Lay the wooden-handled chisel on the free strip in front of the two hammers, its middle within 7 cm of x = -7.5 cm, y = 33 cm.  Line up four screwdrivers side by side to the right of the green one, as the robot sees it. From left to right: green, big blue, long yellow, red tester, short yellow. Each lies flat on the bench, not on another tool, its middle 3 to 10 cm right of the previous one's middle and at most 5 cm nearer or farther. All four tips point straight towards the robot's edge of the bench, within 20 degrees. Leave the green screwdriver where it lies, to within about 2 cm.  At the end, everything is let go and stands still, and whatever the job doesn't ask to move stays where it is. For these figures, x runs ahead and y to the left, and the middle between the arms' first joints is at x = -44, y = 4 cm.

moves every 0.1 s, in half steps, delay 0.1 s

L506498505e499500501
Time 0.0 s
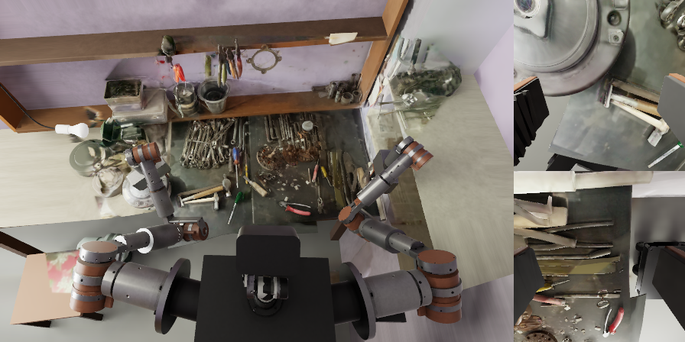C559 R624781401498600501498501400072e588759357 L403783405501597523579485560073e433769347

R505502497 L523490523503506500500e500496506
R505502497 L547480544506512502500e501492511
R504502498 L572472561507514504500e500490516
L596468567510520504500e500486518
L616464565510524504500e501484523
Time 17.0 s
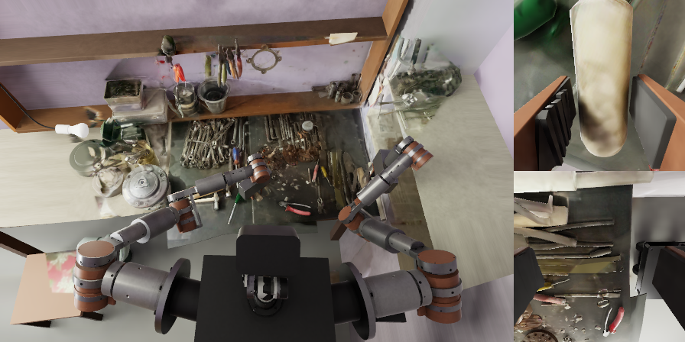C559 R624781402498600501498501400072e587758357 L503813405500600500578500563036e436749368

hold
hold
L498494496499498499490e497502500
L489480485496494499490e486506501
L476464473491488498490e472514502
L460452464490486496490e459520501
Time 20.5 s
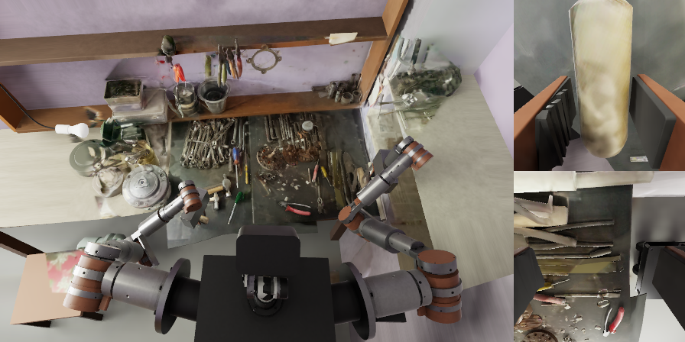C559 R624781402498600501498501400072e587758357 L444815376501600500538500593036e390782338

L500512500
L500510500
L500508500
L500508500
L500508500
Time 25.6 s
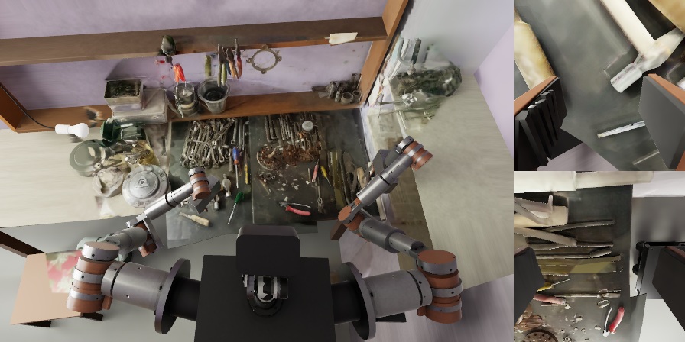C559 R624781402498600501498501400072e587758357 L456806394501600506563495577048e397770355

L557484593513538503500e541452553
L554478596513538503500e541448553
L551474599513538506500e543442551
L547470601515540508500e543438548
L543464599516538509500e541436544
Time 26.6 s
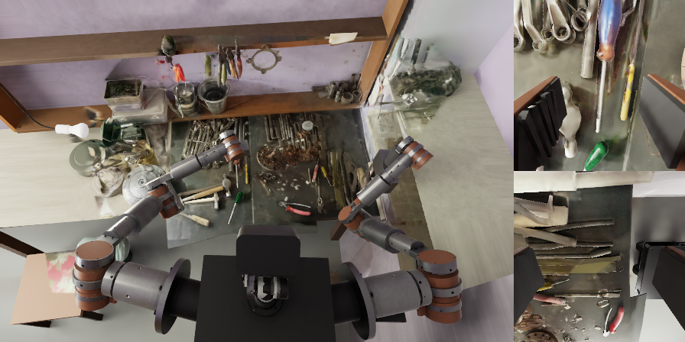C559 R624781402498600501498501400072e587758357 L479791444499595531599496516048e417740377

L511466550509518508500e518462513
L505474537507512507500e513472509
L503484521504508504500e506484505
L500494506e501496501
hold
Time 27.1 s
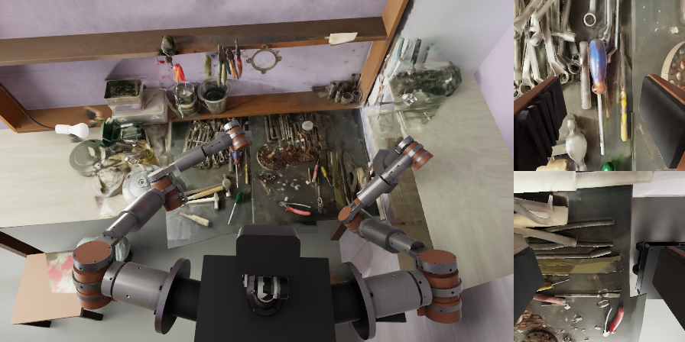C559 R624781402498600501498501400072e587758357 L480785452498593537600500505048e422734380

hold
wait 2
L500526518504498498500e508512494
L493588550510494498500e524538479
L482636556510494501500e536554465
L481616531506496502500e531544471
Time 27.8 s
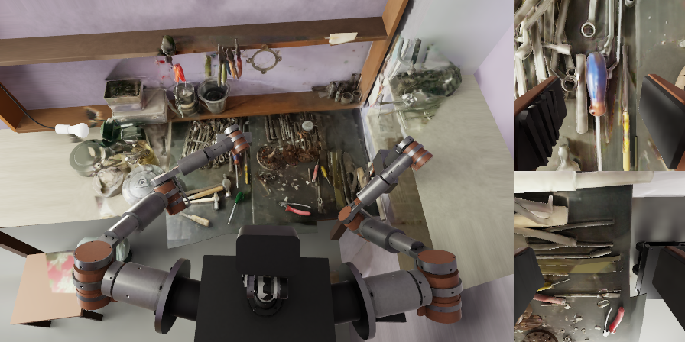C559 R624781402498600501498501400072e587758357 L479801462497590543600499508048e424738377

L492552503e515518486
L500510497
hold
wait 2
L501508501
L501516501500498500500
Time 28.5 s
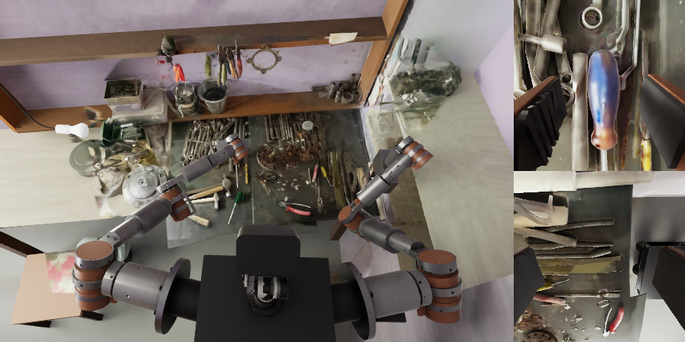C559 R624781402498600501498501400072e587758357 L478808462497590543600500508048e427743374

L500512500
L500512500
L500514500
L500514500
L500514500
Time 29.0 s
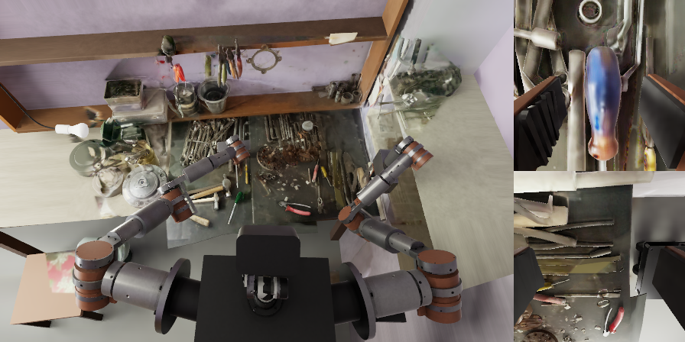C559 R624781402498600501498501400072e587758357 L478812463496590543600500509048e428743374

L500512500e499492504
L501510499e498492506
L499508499
L499508499
L500508500
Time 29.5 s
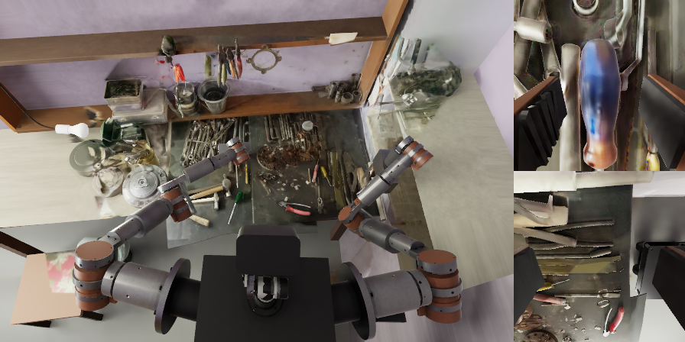C559 R624781402498600501498501400072e587758357 L478814462496590543600500509048e428742374

L500508500
L500506500
L500506500
L500506500
hold
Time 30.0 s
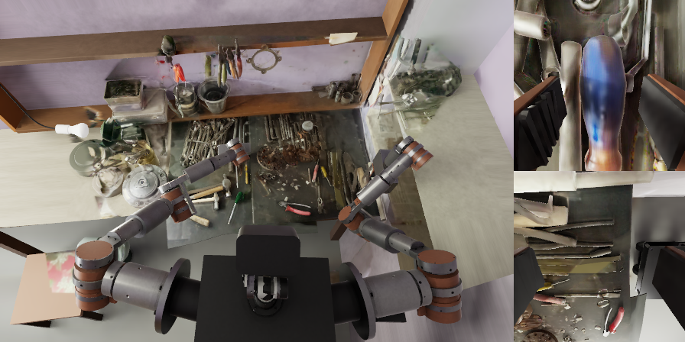C559 R624781402498600501498501400072e587758357 L478816463496590543600500509048e429743374

L500504500
L500506500
L500506497
L499504499
L500504500
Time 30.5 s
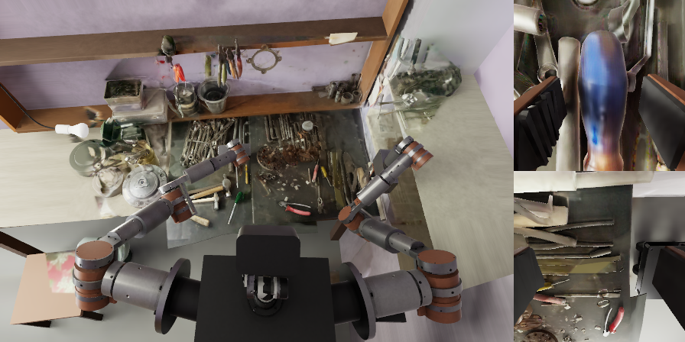C559 R624781402498600501498501400072e587758357 L478817462496590543600500509048e429743374

L500506500
L500506500
L500500500
L500500500
L507490495
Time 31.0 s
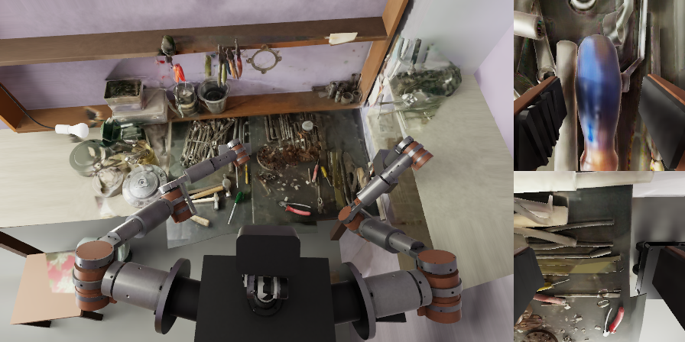C559 R624781402498600501498501400072e587758357 L478817462496590543600500509048e429743374

L504490498
hold
hold
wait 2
L500502500500502500495
L500504500500502500495
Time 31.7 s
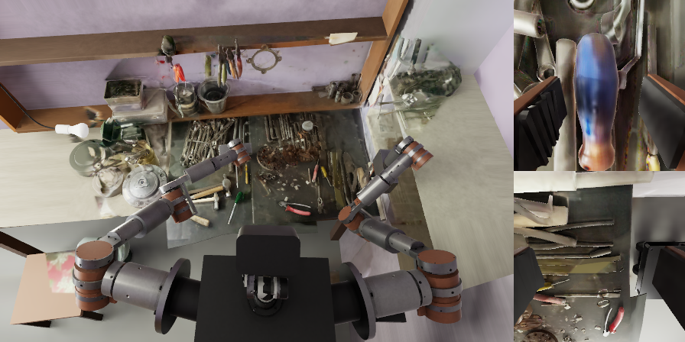C559 R624781402498600501498501400072e587758357 L479815462497590543600500509045e429742374

L500504500
L500504500
L500504500
L500504500
L500504500
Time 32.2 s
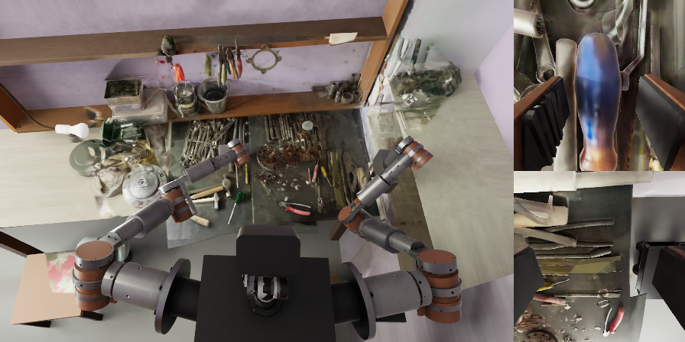C559 R624781402498600501498501400072e587758357 L479816462496590543600500509044e429742374

L501504501
L500506500
L500506500
L500504500
hold
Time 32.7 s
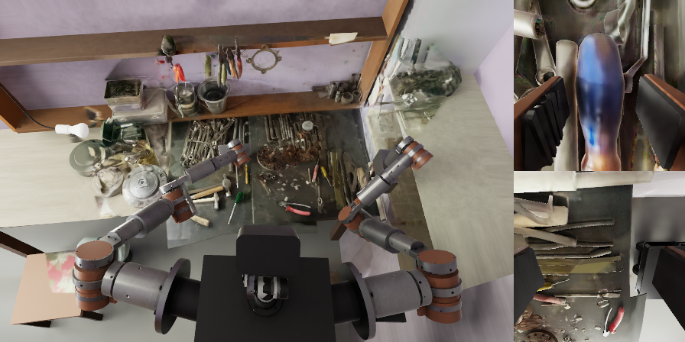C559 R624781402498600501498501400072e587758357 L478817463496590544600500508044e430742373

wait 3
L500504500
L500506500
L501506499
L501506499
L501504499
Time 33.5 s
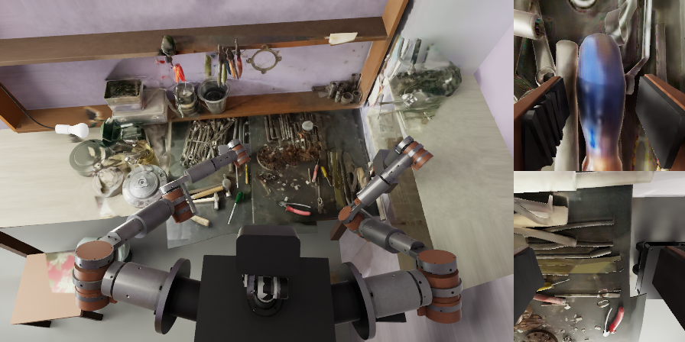C559 R624781402498600501498501400072e587758357 L478817463496590544600501508044e430742373

L503504500
L500504500
L501504499
L503504500
L501504499
L501504499
L501504499
L501504499
hold
L501504499
L501504499
hold
L500504500500498500460
L500504500500498500460
L500500500500500500463
L500500500500500500463
L500502500500500500463
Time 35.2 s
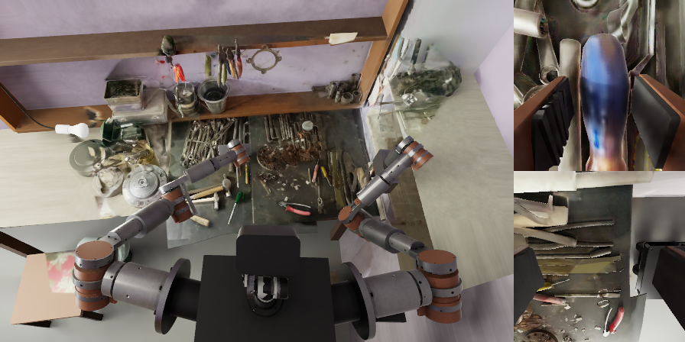C559 R624781402498600501498501400072e587758357 L478817463495590544600501508038e429743374

hold
hold
L499488501
L499476501
L501472501
L501474501
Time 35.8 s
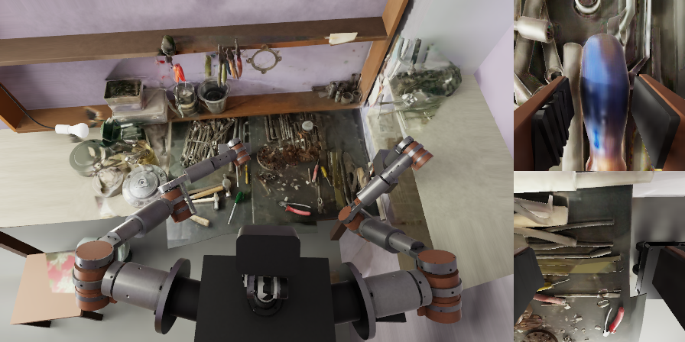C559 R624781402498600501498501400072e587758357 L478813462495590544600501508038e428742374

L501482501
L500482500
L500476500
L501472501
L500472500
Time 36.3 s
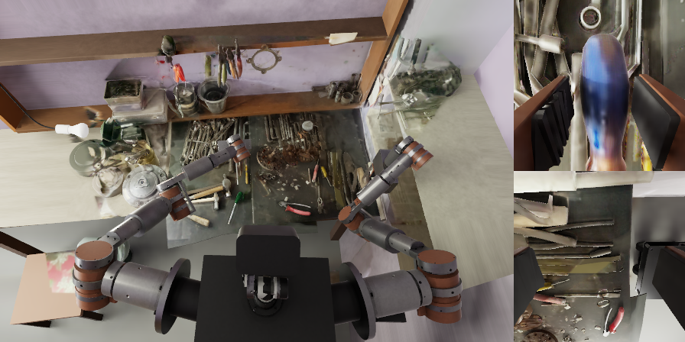C559 R624781402498600501498501400072e587758357 L478807462495590544600501508038e427741375

L500482500
L501494501
hold
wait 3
L505506491e498508496
L522516463500506503490e503528484
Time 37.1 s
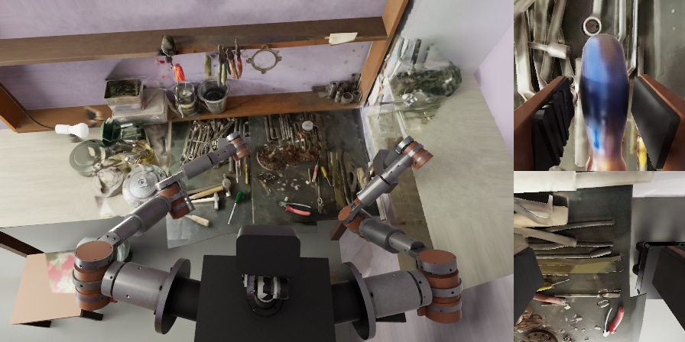C559 R624781402498600501498501400072e587758357 L478805462495590544600501508038e427741375

L544528427498512506490e509552468
L558534396498514506490e517570454
L562530376499512504490e518582438
L558522362499510501490e518586425
L548508358500506497490e518584417
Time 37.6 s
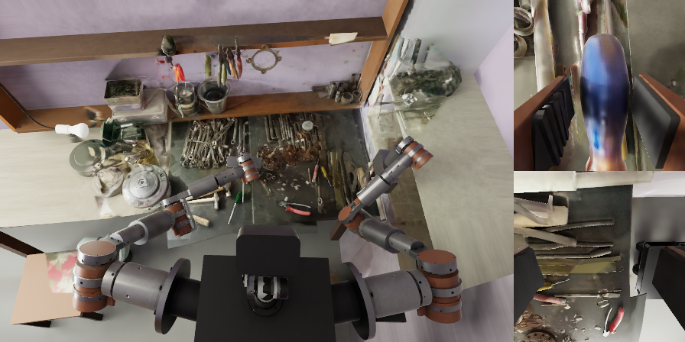C559 R624781402498600501498501400072e587758357 L492811434495590544600507497038e430758362

L532498365500500494490e516578413
L515492377498496493490e513566416
L502486398498494493490e510552426
L497488425498494493490e506538442
L497494455498496496490e503522463
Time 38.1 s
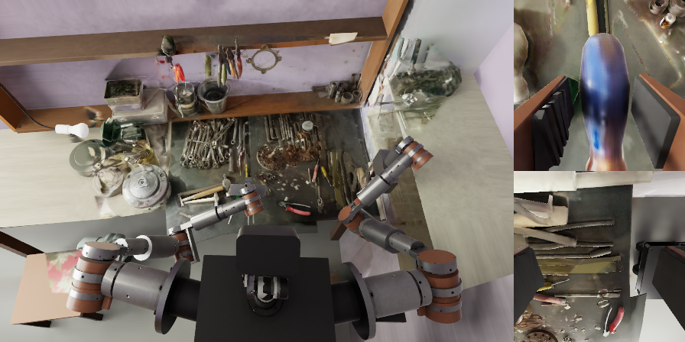C559 R624781402498600501498501400072e587758357 L495808406498590544600502500038e433774344

L499500483e502508486
hold
hold
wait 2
L499508499
L499518499
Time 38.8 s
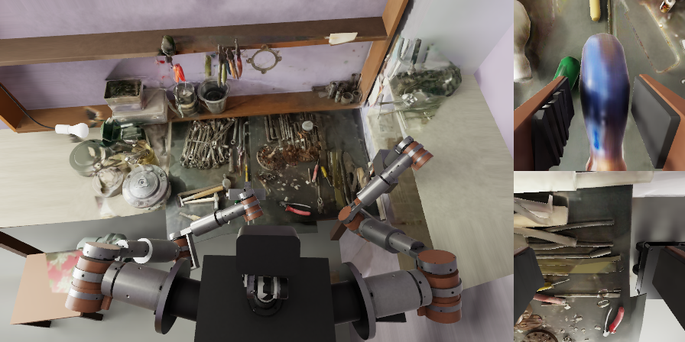C559 R624781402498600501498501400072e587758357 L495808402499590543600500501038e433776340

L499520499
L500510497e483496517
L501508499e481494521
L499512501
L499514501
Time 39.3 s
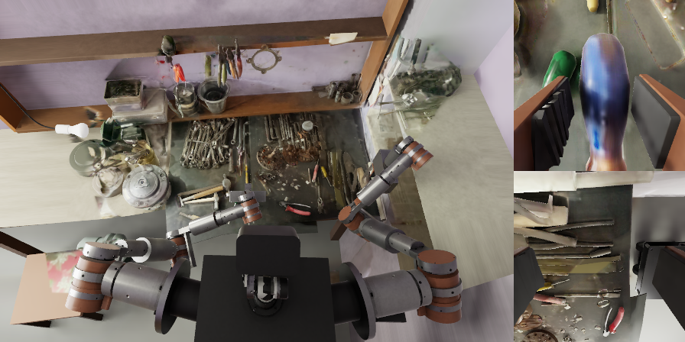C559 R624781402498600501498501400072e587758357 L495811402499590543600500501038e431776341

L500514500
L499512499
L499510499
L500508500e491498508
L500508500e491498510
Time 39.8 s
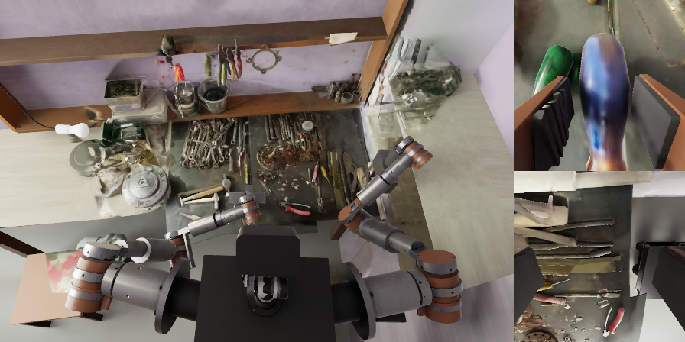C559 R624781402498600501498501400072e587758357 L495815402499590543600500502038e430777341

L499508501
L499508501
L500506500
L500506500
L500506500
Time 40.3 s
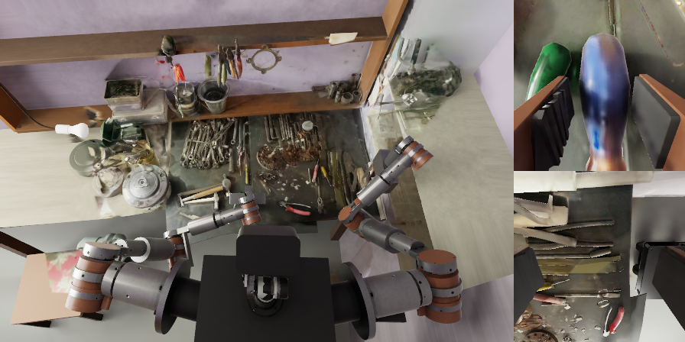C559 R624781402498600501498501400072e587758357 L495816402499590543600500501038e429777342

L499504499
L499504499
L500506500
L500506500
L500504500
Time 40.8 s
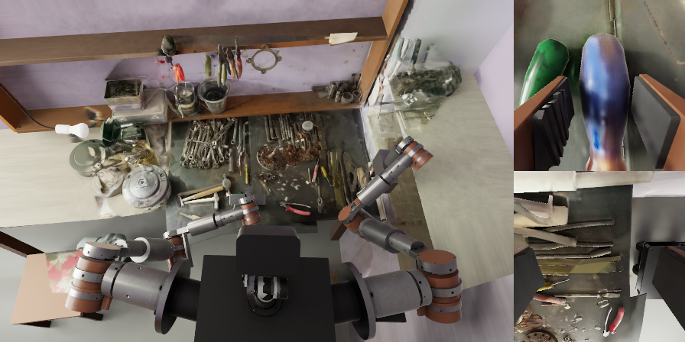C559 R624781402498600501498501400072e587758357 L495818402499590543600500501038e429777341

L500504500
L500506500
L500506500
L500504500
L499504499
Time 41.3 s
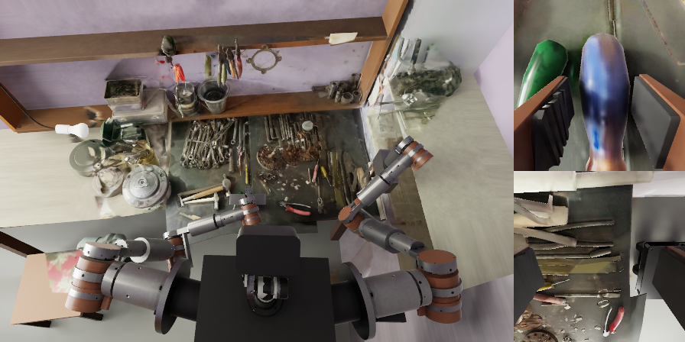C559 R624781402498600501498501400072e587758357 L495818402499590544600501501038e429777341

L499504499
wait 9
L500502500499498499514
L500502500499498499508
L499504499
hold
hold
hold
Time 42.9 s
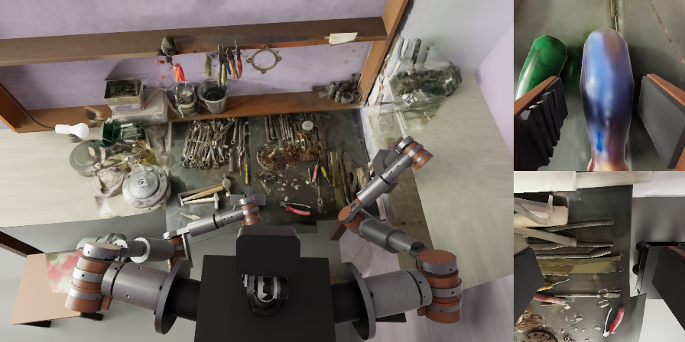C559 R624781402498600501498501400072e587758357 L495819402499590543600500502047e429777341

hold
L500488500
L500476500
L501474501
L501474501
L501472501
L500472500
